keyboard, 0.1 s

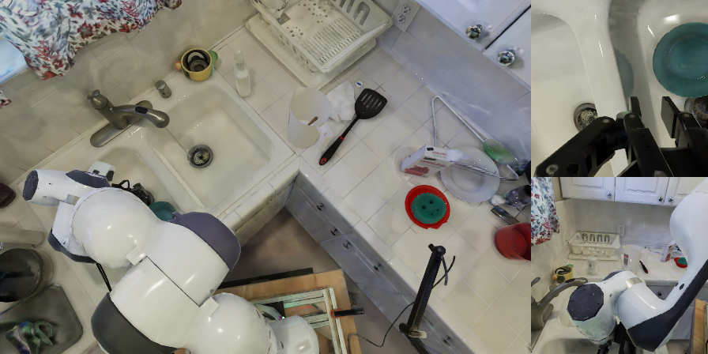R -400 936 192, 33 94 10, -83 34 -43, 26. Camera 1003, 0 96 28, 100 0 0

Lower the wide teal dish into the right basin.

> a18 f15 s6 i1 e1 x1
